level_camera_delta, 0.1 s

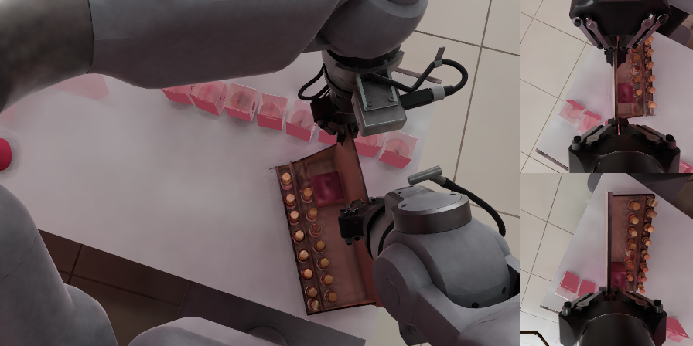R 121 689 113, -5 94 35, -98 3 -20, 4. L 103 688 200, 6 99 -15, -98 3 -20, 3. Camera 850, -2 98 22, 100 2 0

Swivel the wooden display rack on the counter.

R510499495501517499496 L524500495500517500497
